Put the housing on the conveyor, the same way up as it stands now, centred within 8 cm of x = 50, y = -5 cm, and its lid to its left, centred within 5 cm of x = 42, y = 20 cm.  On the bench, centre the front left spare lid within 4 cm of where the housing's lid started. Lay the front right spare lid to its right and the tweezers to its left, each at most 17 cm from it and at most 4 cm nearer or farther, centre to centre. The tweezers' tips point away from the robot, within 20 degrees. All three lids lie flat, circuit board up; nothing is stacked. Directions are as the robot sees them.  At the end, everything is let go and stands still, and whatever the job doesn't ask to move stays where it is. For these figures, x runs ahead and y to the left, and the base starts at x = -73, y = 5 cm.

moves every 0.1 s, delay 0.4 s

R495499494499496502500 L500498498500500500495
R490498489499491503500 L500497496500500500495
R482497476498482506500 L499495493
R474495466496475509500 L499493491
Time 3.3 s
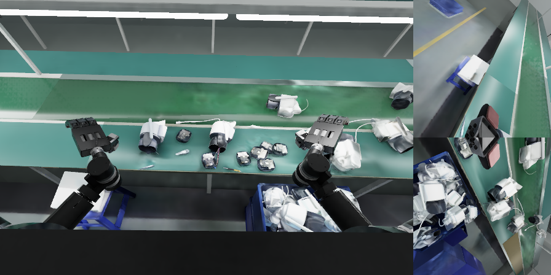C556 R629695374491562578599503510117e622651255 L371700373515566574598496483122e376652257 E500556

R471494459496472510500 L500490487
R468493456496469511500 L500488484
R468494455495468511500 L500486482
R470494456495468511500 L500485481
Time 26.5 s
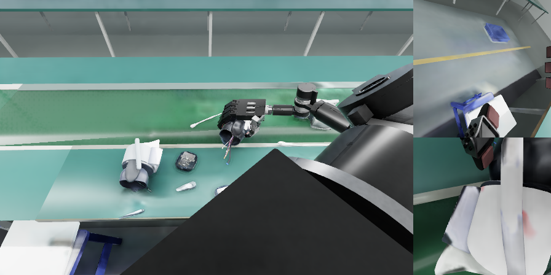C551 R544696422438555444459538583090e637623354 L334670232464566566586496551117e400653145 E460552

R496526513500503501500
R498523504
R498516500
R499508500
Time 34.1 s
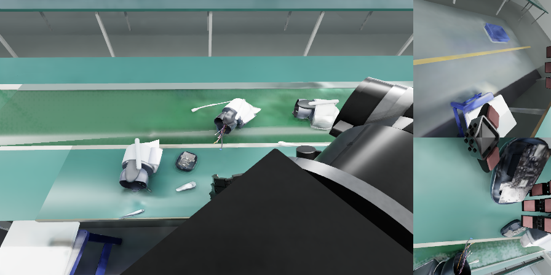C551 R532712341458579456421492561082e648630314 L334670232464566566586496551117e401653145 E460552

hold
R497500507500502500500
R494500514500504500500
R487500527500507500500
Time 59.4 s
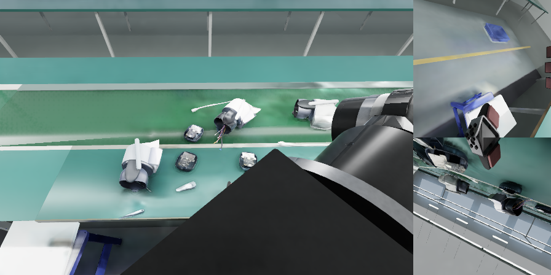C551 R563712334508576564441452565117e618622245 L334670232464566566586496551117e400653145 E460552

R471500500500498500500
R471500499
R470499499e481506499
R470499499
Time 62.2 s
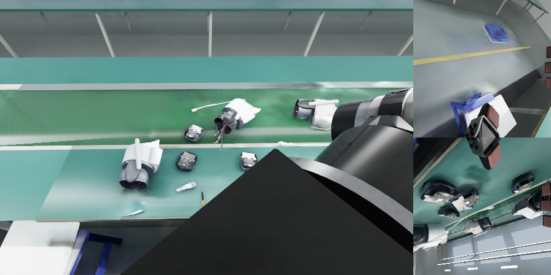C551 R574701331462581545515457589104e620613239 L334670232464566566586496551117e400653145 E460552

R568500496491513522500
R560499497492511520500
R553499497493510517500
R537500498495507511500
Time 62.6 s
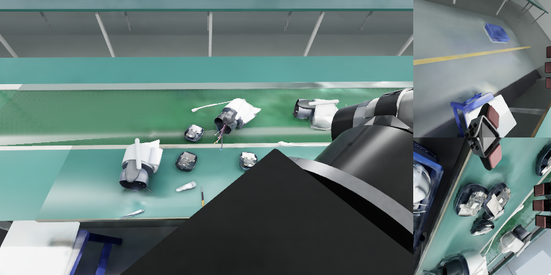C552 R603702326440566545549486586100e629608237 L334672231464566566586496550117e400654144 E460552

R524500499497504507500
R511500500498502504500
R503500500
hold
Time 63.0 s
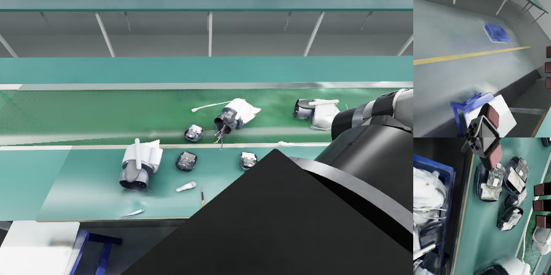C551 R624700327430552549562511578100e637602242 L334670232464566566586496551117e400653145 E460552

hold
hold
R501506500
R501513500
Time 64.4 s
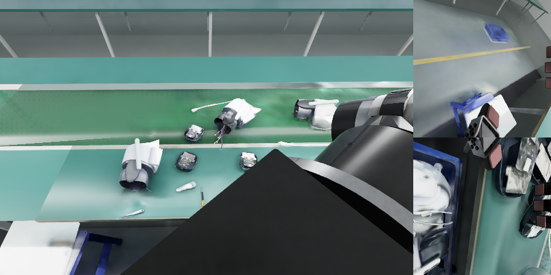C551 R631720327428549549564517575100e634619254 L334670232464566566586496551117e400653145 E460552

hold
hold
hold
hold
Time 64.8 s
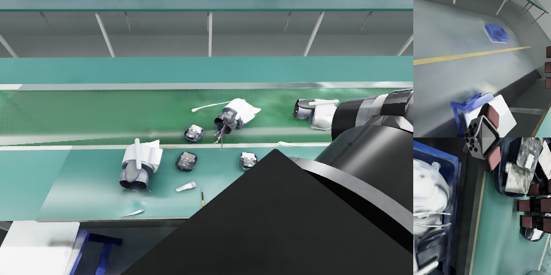C551 R631722328428549549564518575080e633621256 L334670232464566566586496551117e400653145 E460552

hold
R502499494
R503497488
R505492480
R506487475
R505476483
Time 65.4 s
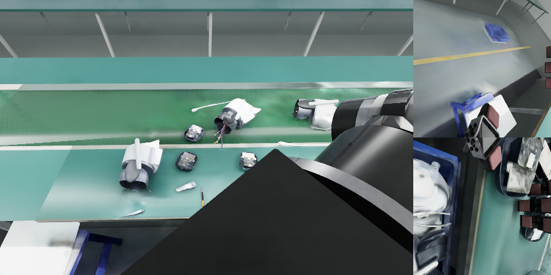C551 R631722328428549549564517575080e634620255 L334670232464566566586496551117e400653145 E460552

R503467492
R501473495
R500482496
R500491498
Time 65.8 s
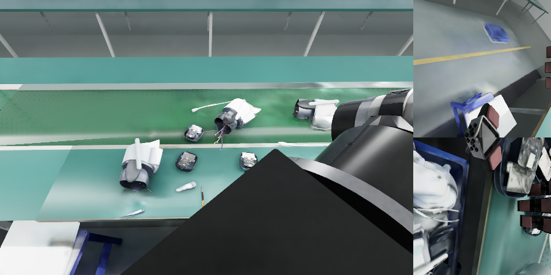C551 R633718318429549550564517575080e634617249 L334672231464566566586496550117e400654144 E460552

R500498498
hold
hold
hold
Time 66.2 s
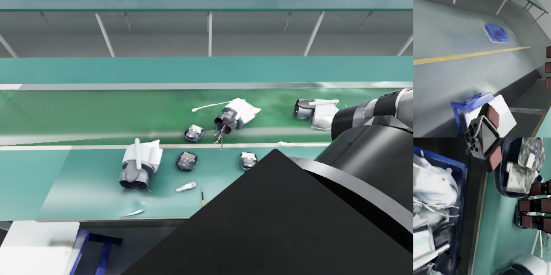C552 R634708316429549550564517575080e636607243 L334672231464566566586496550117e400654144 E460552

R494500502500497500500
R487500505500494500500
R474500510501489500500
R463500514501484500500
R455500517500480500500
R450499519500478500500
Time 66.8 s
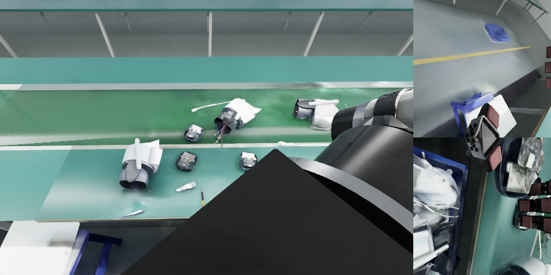C551 R632707319427549547562517577080e638606246 L334670232464566566586496551117e400653145 E460552

R449499520500477500500
R449499520500477500500
R448499520501478500500
R448499520501478500500
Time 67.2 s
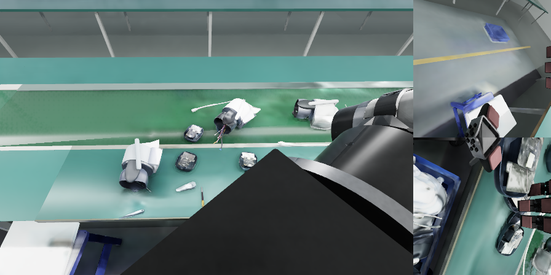C551 R615707325417549527540517590080e643606252 L334670232464566566586496551117e400653145 E460552

R448499520500477500500
R449499520500477500500
R457508517501481500500
R465518515501484500500
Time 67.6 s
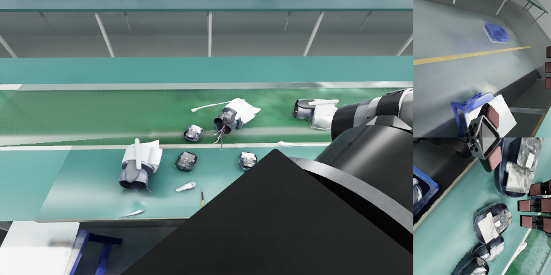C551 R592707334413549498508517598080e651609264 L334670232464566566586496551117e401653145 E460552

R481526509501492500500
R495530504e480526507
R499524500
R499516501
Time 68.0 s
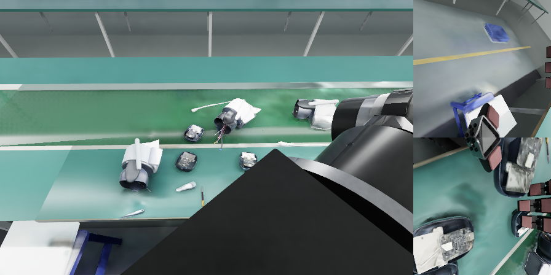C551 R573710341418549472478518596080e655616280 L334670232464566566586496551117e401653145 E460552

R499508500
hold
hold
hold
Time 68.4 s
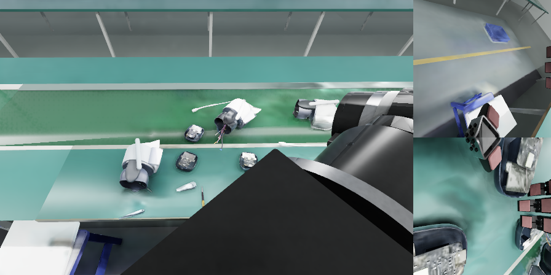C551 R570721340419550469474517595080e649626283 L334672231464566566586496550117e400654144 E460552

R503500499500500500521
R506499497500500500521
R504500498500500500507
hold
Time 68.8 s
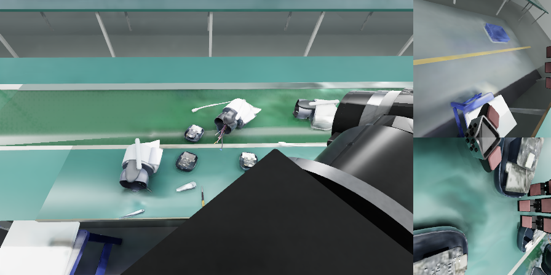C551 R570723340419550470474517595080e648628283 L334672231464566566586496550117e400654144 E460552

hold
hold
hold
R501491500
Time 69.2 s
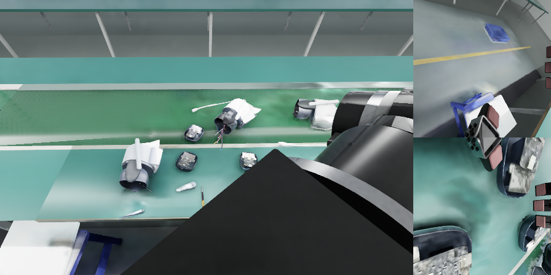C551 R571723339419550469474517595100e649627283 L334672231464566566586496550117e400654144 E460552

R501482500
R500467504500499500500
R499454508501498499500
R497466533507494496500
R493484558511491493500
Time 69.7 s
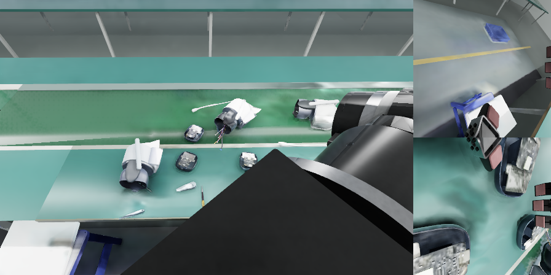C551 R571720339419549469474517595100e650625283 L334672231464566566586496550117e400654144 E460552

R491491570515488492500
R490493570517486491500
R491494565517487490500
R492494559517487491500
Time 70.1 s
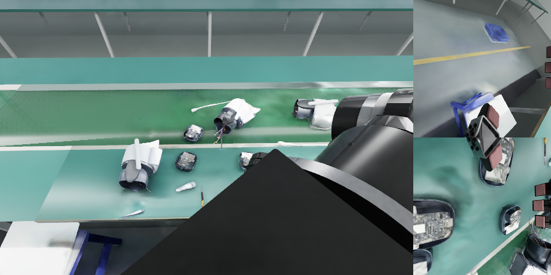C551 R570705352423555467469512594100e658616291 L334670232464566566586496551117e401653145 E460552

R494496541512490494500
R496497527507494496500
R498498512503498498500
R500499503
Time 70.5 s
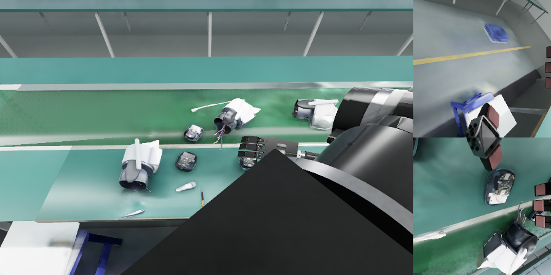C551 R566703379438572469451496587100e658618312 L334670232464566566586496551117e401653145 E460552

hold
hold
hold
hold
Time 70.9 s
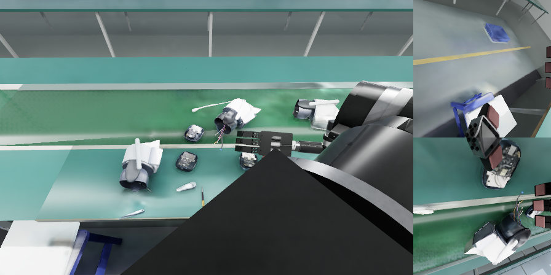C551 R566703386444578472445491583100e656621317 L334672231464566566586496550117e400654144 E460552

R500509500
R500517500
R500529499
R501539499
R500532500
R499522500
R497510500500500500488
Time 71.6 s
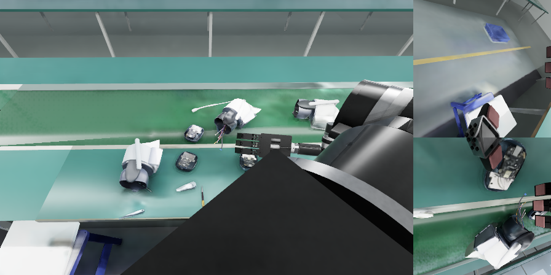C551 R566709386444578472445491583100e653624317 L334672231464566566586496550117e400654144 E460552

R495502501500500500488
R497500501500500500492
R498500500500500500490
hold
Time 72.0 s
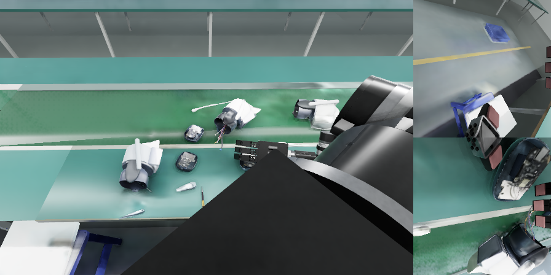C551 R566720386444578472445491583100e646632319 L334672231464566566586496550117e400654144 E460552

hold
hold
hold
R501493500
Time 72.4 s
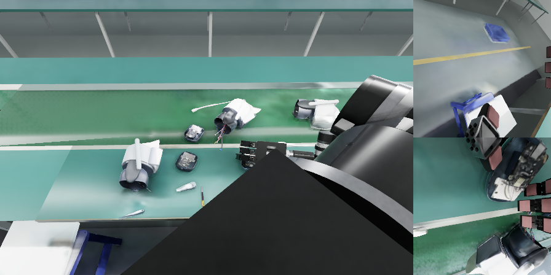C551 R565720386444578472445491583079e645632319 L334672231464566566586496550117e400654144 E460552

R502486500
R503475500
R503466499
R504472499
R503481499
R501491500
